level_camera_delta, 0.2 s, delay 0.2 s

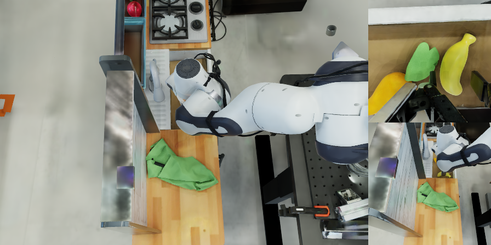R 28 1196 459, 5 100 0, 0 0 -100, 46. Camera 1148, 0 94 33, 100 0 0

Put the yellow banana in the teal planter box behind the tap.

R494521500499501501501
